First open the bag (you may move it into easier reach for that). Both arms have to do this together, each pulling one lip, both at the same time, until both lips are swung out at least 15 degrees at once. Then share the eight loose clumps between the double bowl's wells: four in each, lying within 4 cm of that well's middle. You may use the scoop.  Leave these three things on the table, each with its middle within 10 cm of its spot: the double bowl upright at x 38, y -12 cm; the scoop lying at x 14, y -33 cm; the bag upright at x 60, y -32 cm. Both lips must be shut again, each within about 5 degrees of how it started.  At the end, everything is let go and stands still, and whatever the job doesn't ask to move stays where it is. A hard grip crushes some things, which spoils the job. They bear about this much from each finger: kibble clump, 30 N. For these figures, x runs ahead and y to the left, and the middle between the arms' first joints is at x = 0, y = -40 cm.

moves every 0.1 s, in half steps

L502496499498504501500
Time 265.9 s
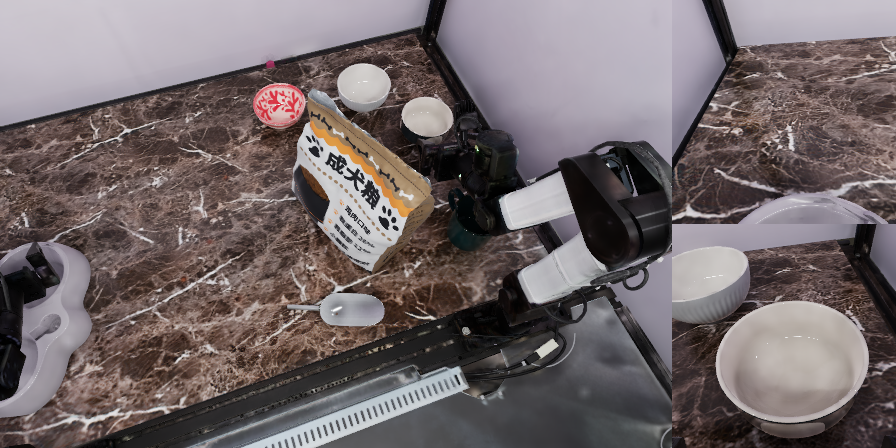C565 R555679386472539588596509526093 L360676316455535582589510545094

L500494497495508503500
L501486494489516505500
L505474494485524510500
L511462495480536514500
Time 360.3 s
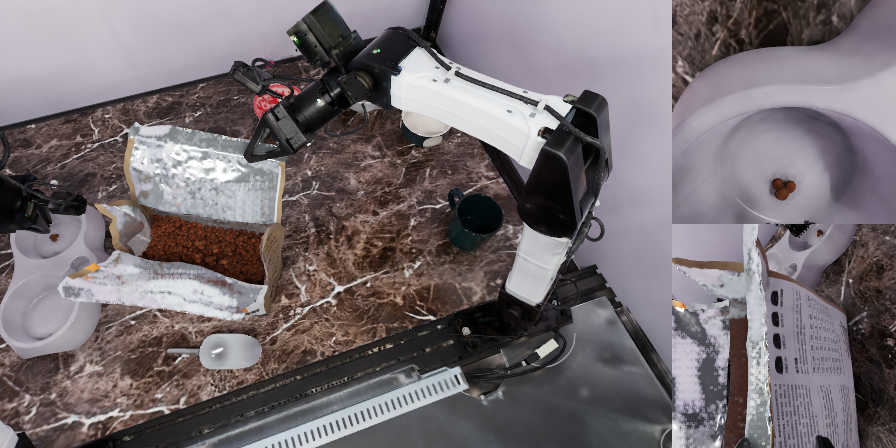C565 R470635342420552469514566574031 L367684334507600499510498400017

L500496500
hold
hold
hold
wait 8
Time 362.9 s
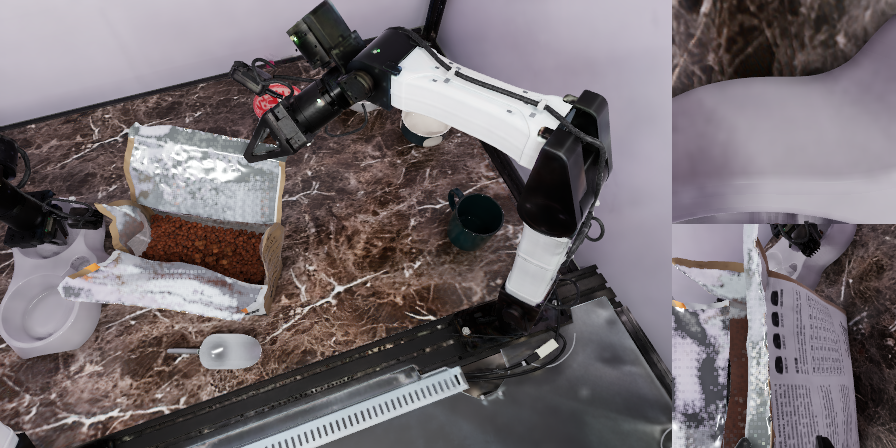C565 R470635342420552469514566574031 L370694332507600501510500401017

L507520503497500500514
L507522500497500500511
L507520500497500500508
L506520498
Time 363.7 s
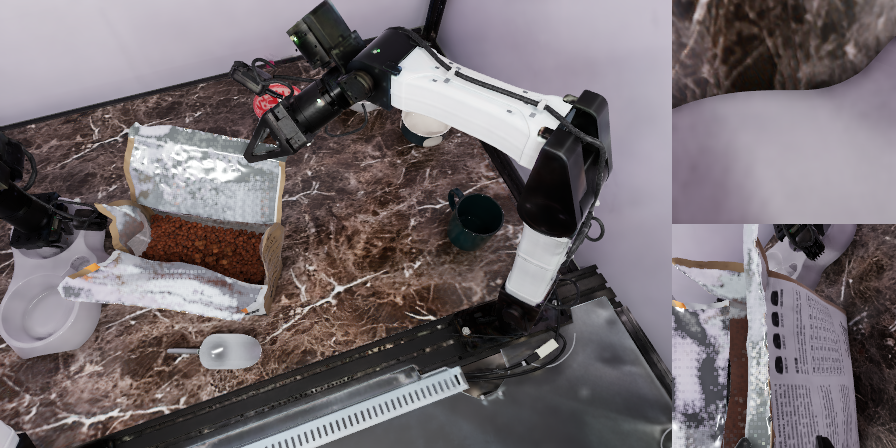C565 R470635342420552469514566574031 L371697333507600500510499401028

L499442498
L500410500
L500380503
L498364501
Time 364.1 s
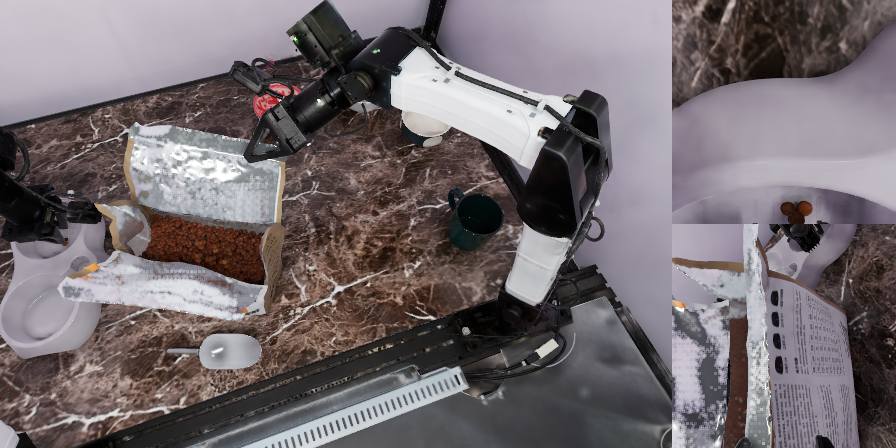C565 R470635342420552469514566574031 L371690334507600499510499401028

L501388492
L502412486
L503436483
L502446489
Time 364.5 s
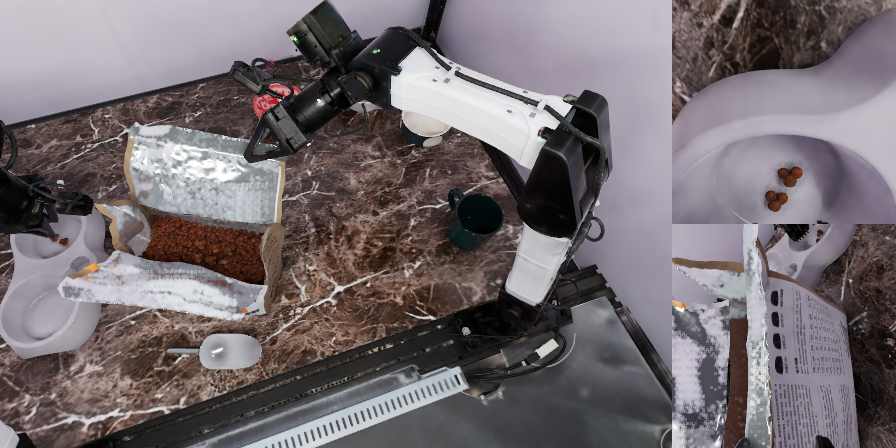C565 R470635342420552469514566574031 L371683333508600497510496401028

L500450497
L500450500507500503500
L500450503507500503500
L498454504507500503500
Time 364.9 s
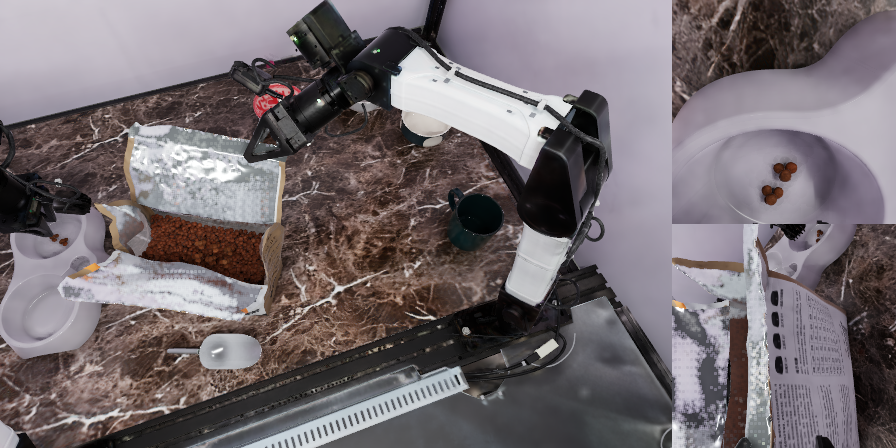C565 R470635342420552469514566574031 L371680333508600497510497401028

L498464501507500503500
L499484498
L499502496
L499512496
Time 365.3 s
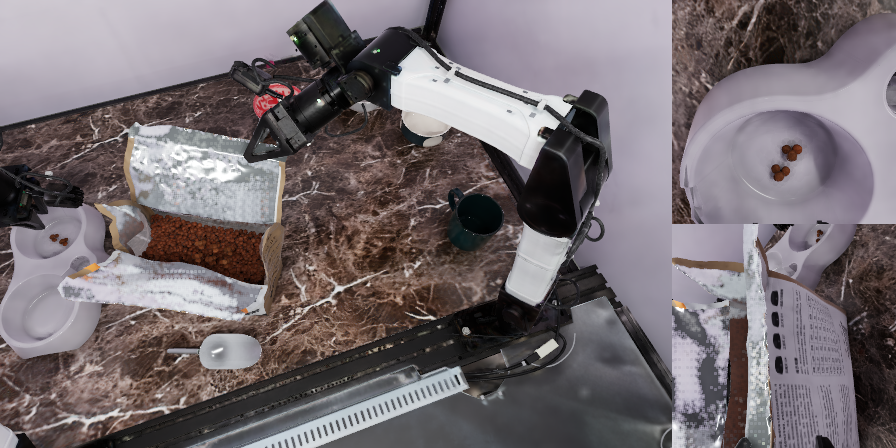C565 R470635342420552469514566574031 L371675333507600501510500401028

L498514497
L499514498
L500514497
L500514497
L500514497
L500512497
L500510500
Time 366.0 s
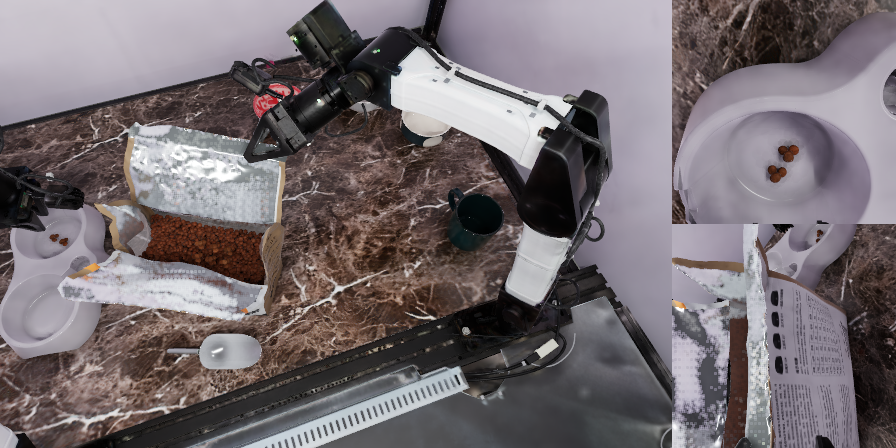C565 R470635342420552469514566574031 L371676333506600500510499401028

L498508501
L500508503
L500508503
L500508503
L500506503
L500504503
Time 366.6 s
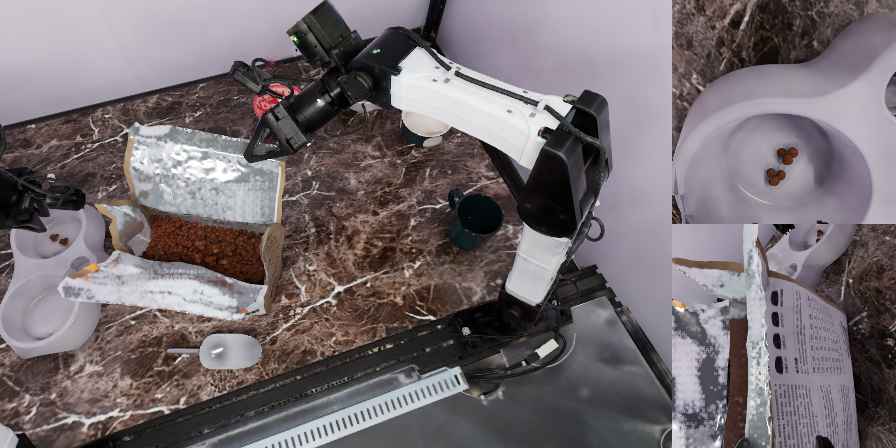C565 R470635342420552469514566574031 L371677333507600499510499401028

hold
hold
hold
hold
hold
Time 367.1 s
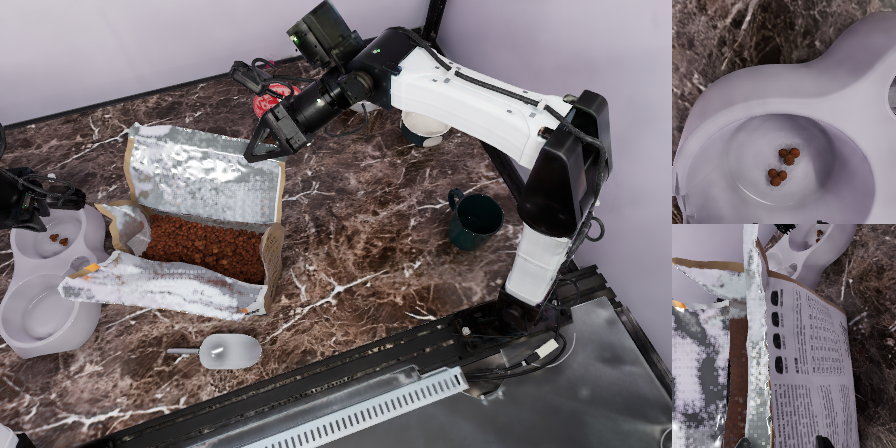C565 R470635342420552469514566574031 L371677333507600500510499401028

L501504470499494498520
L500508441500490497520
L499506432500488497514
L492480437512484499523
